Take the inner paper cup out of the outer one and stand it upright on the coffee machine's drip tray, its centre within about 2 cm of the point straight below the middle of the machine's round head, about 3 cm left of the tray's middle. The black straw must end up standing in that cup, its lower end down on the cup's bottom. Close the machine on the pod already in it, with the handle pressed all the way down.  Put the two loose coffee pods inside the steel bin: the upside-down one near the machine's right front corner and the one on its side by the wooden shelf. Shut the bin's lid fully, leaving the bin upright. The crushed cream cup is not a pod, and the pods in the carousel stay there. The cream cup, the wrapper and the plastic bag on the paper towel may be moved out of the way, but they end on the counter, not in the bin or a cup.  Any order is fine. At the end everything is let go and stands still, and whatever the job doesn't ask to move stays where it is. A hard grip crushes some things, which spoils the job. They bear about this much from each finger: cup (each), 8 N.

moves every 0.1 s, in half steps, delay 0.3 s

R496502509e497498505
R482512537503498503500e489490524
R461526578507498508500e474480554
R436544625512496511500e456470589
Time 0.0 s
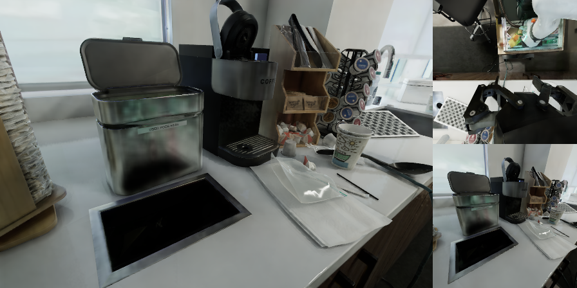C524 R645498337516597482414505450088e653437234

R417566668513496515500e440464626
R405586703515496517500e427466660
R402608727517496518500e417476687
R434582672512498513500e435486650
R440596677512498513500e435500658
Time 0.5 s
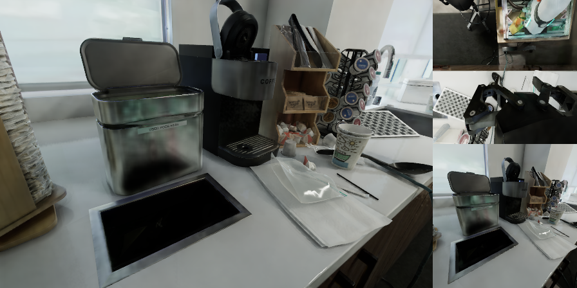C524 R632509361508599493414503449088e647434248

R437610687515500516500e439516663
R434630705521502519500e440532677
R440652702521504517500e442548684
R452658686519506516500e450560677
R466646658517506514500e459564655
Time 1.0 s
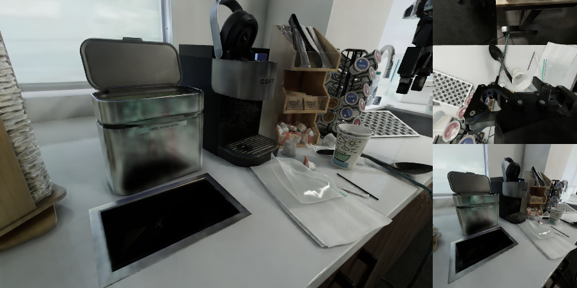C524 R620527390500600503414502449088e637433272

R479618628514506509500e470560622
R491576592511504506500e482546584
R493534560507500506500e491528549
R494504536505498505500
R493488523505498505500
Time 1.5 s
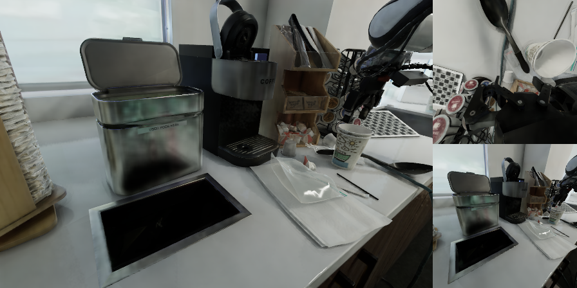C524 R614555415494599513411501454088e629441296

R494486517503498505500
R495490513
R496492509
R496496507
R499498504
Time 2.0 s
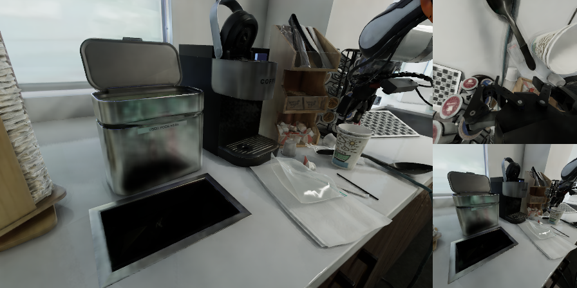C524 R614556419493599514411501454088e628444301

hold
hold
hold
hold
R500506502500502500474
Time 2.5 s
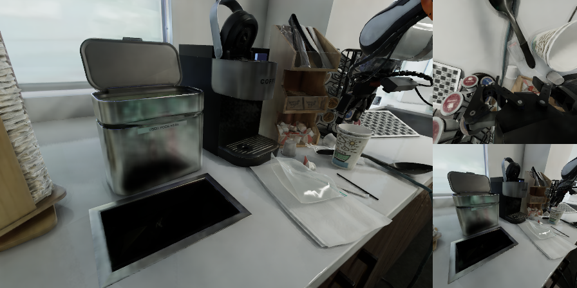C524 R613555420492599515412500453088e629444301

R500508502500504500474
R499518504500506500478
R499526506500510500488
R495548515502510500500
R493566523502508498500
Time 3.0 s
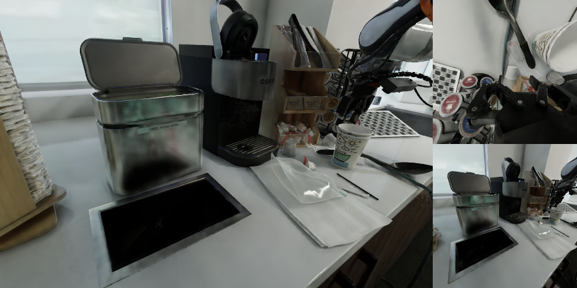C524 R613557419492599514412499453064e628445303

R490576527502508498500
R490578527502506498500
R490572527502506498500
R491562525502506500500
R494540519502506500500
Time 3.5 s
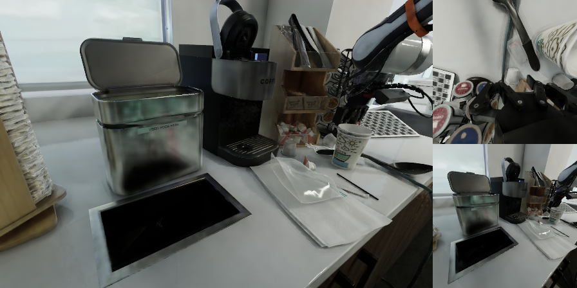C524 R612569422492599514411499455063e627449308

R497518516
R500502510
R498494508
R499494506
R499496504
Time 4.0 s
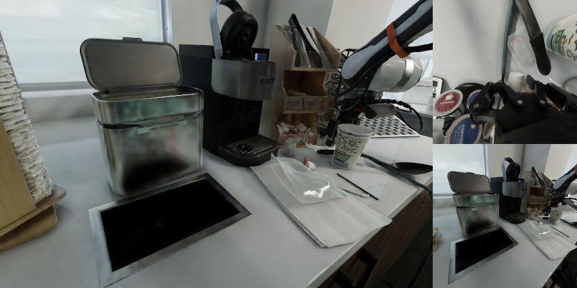C524 R611576424492599514411499455063e625453312

R500498502502504500460
R500498500502504500460
R498500498500502500460
R501500496500502500460
R501500496500500500461
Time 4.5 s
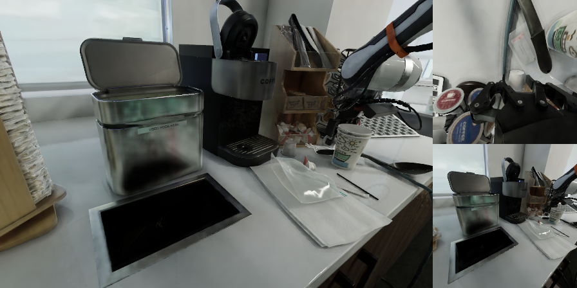C524 R611575425492599515410499456045e625453313

R501502494500500498466
R501502494500500498466
R501502494500500498466
R501502494
R501502494
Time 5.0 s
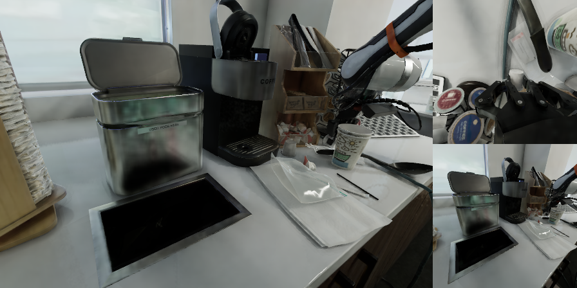C524 R611575425492598516410500457035e625453312

R501500494
R501500494
R502482490
R505464487
R509428479
R511396476
R511370457
R510358443498496500490
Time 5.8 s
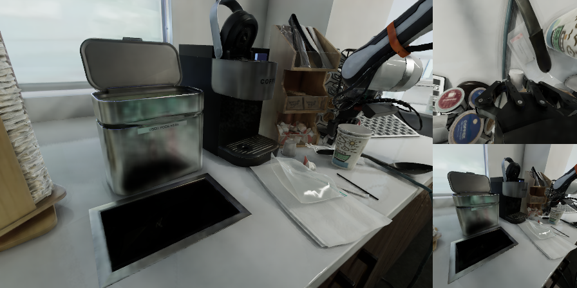C524 R611573425492598517410500457035e626451310

R505360419498494502490
R501366400498492502490
R496372387500490502490
R493376380500490502490
R492378376502490502490
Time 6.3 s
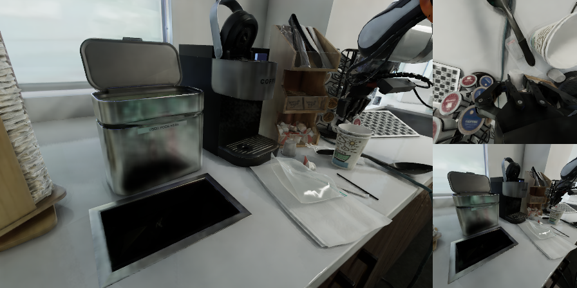C524 R611551418491598518411500455035e629442296

R492378374502490502490
R492378376502488502490
R492376376502488500490
R491376377502488500490
R491376379504490501490
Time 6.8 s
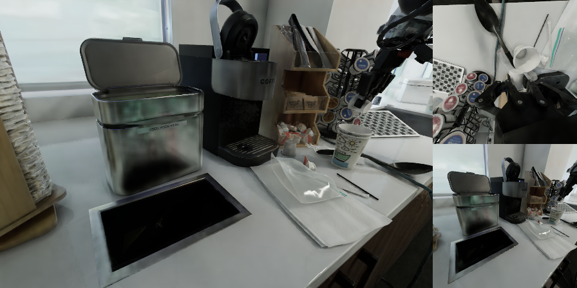C524 R609528397488597519414500449035e636433271

R494410413502492502490
R500444445
R504474472
R504492489
R503496497
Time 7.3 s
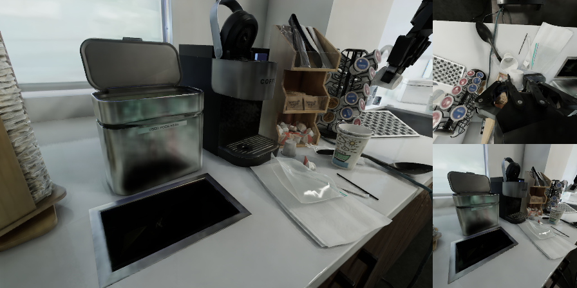C524 R607511381486597521417500445035e641432253

R502492500
R502490502
R501488504
R501488506
R499492506
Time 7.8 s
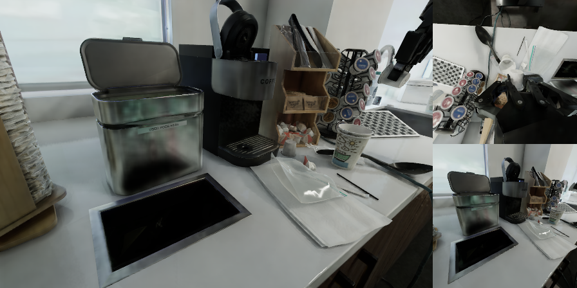C524 R607512379486597520417500445035e642432250

R499496504
hold
hold
hold
hold
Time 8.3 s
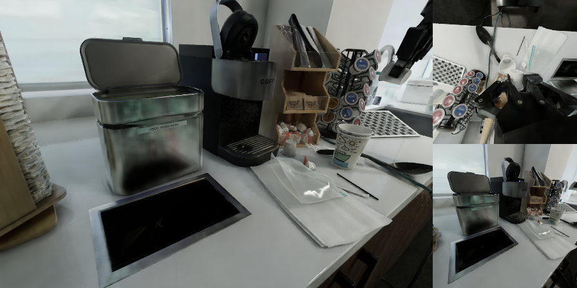C524 R607510379486597520417500445035e642432250

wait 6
R476500497502498500490
R453502492502496500490
R425504486502494500490
R408506482504494501490
R397508482503496503490
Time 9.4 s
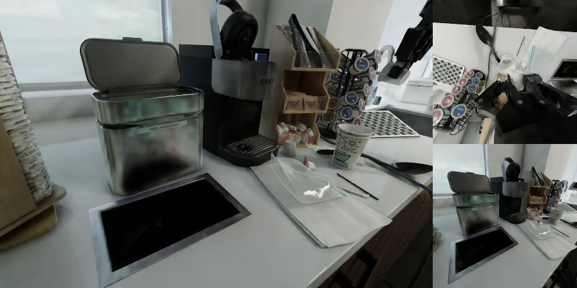C524 R606510379486597519418500443035e642432251

R419508489
R418508491503500505490
R416508490503500507490
R404508488505498507490
R416506490503500507490
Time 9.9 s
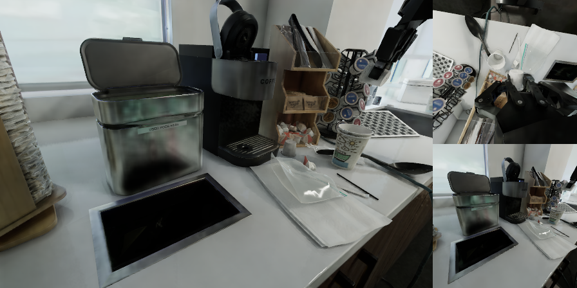C524 R590511375486597519423501437035e641432251

R412506489502502509490
R408504491502502509490
R398504490502500509490
R413504494502502509490
R409502495502504509490
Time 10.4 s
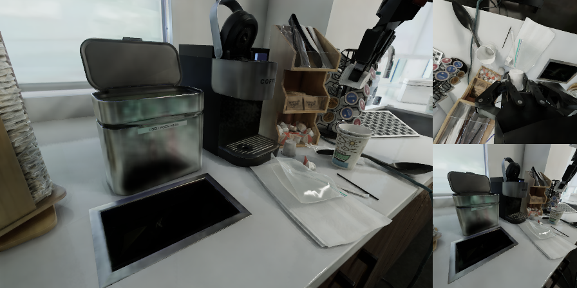C524 R577512372485597519426502433035e639431253

R407502496502504509490
R397500494500504508490
R413500496500504508490
R410500499500506508490
R408498501500506508490
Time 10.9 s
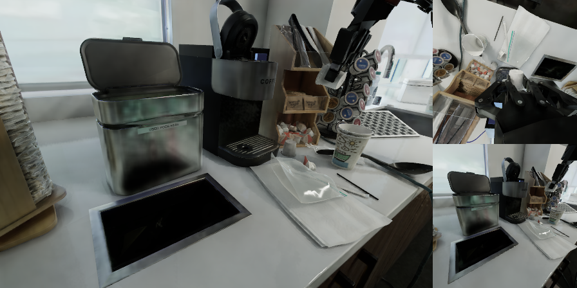C524 R559513370483596520429502430035e635431258

R398498501502506509490
R412498502501506506490
R411498505501508506490
R410496509503508505490
R401492512503510505490
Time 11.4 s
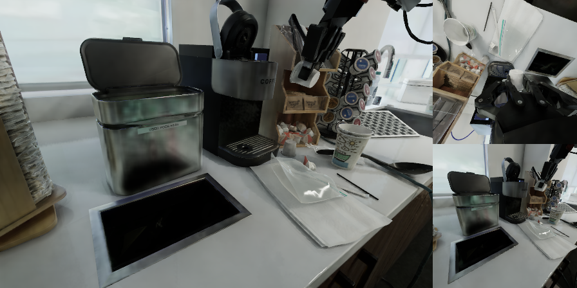C524 R545512368481596520430501429035e631432262

R416494509503508503490
R412492512501510504490
R409492513501510504490
R401488514501512504490
R418492511500512502490
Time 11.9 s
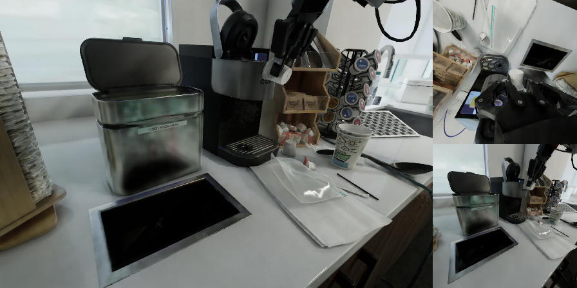C524 R531511369480596521429501429035e626433269

R416492509500512502490
R414490510498512502490
R404486510500512502490
R418488509498512502490
R414490508498512502490
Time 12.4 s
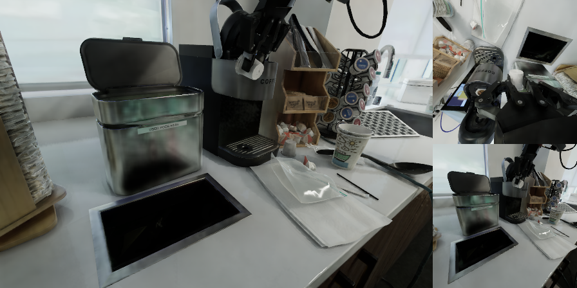C524 R514509370479595524427501432035e618436277

R412488510498512502490
R401486512498512502490
R416488509497512503490
R411492505497512503490
R409494505497512503490
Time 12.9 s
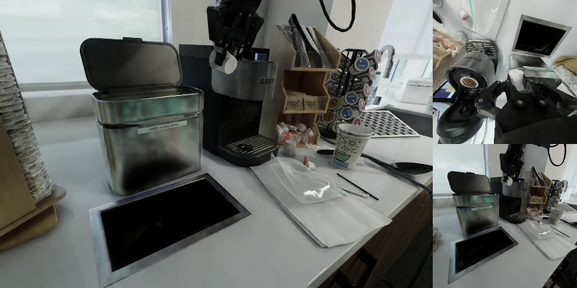C524 R501506372480595525425502434035e611440284

R402494501498510502490
R414494500498510502490
R420498499497508503490
R431500499497508503490
R439500497497508503490
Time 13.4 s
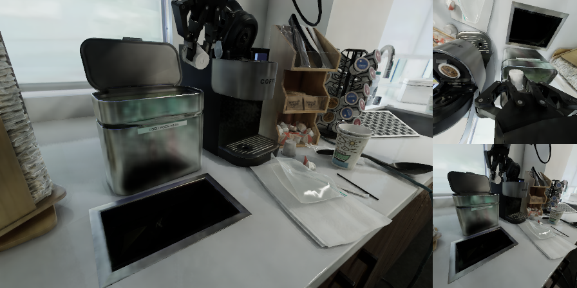C524 R486505372481595526423502436035e601447290

R447500497498508502490
R454498496498508502490
R462498498498506502490
R467498499497506503490
R472498498499506504490
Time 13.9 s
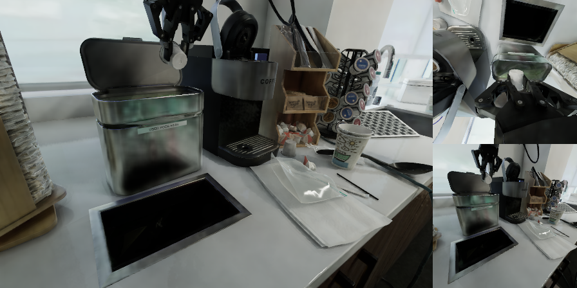C524 R476506371481595526423501436035e593454294

R474498498500508502490
R474498497500508502490
R478498495498508502490
R484498499498506502490
R490498500498506502490
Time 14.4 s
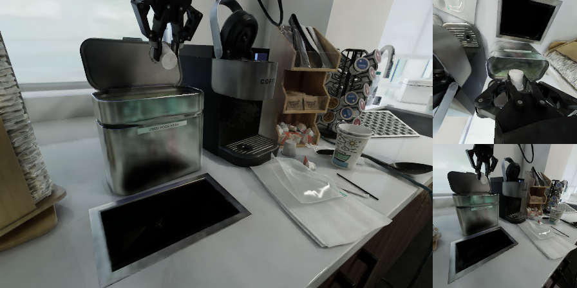C524 R471506370480595526423501437035e589458295

R494498501500506502490
R496498501500506502490
R496498499500506502490
hold
hold
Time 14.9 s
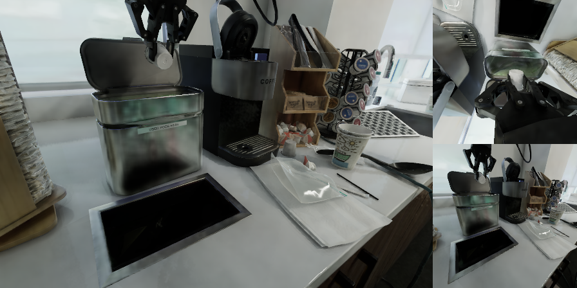C524 R470506370480595526422501437035e587460296

hold
hold
hold
hold
R489508514
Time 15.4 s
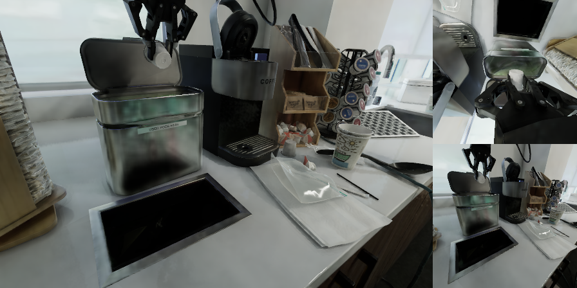C524 R470506370480595526421500439035e587460296

R478518528
R473548529497498497490
R474574527495498497490
R477580522495496497490
R482586519495496497490
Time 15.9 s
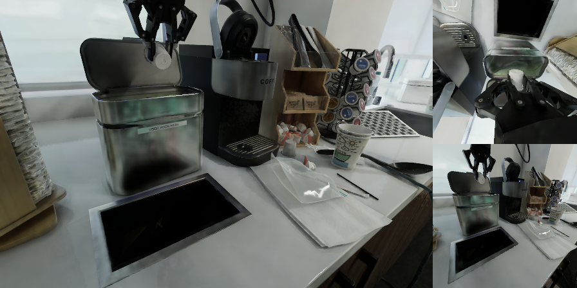C524 R469507372481595526420500440035e585463297

R484584515495496497490
R485570513496494499490
R483574513496494499490
R481578514496494501490
R481568514496494501490
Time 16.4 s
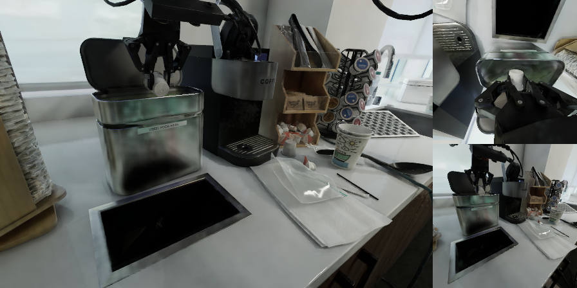C524 R467526375486597521419501441035e579473301

R480574516496494501490
R478578516496494501490
R481566514497492503490
R479572514495492503490
R478576516495492503490
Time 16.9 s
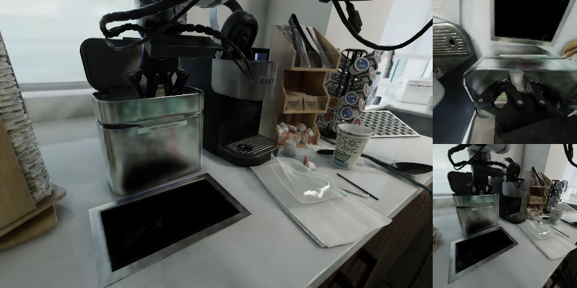C524 R466539376489598518419502441035e577480303

R481558514495492503490
R481562512497492505490
R484562509497494505490
R486542507497494505490
R487522505499494506490
